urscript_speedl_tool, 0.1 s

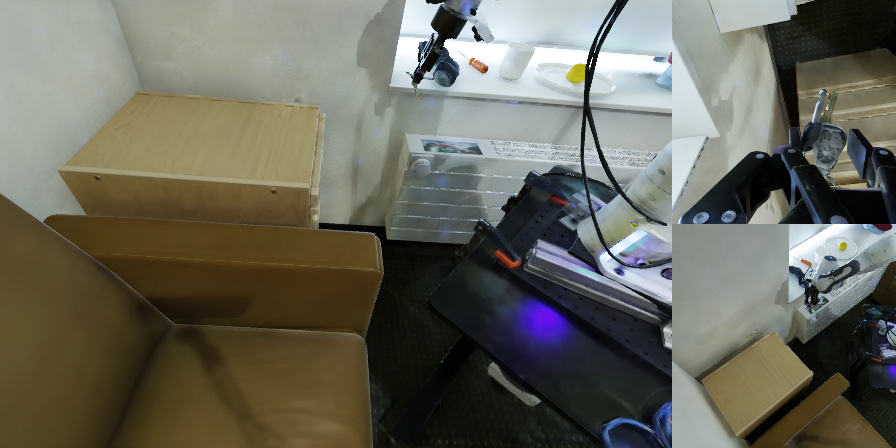R 248 357 898, -29 96 4, -22 -2 -98, 37. Camera 449, 5 73 68, 100 -7 0

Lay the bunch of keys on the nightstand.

speedl(in_tool([-0.072, 0.124, 0.026, -0.01, -0.05, -0.02]), a=5)
rq_move(255)
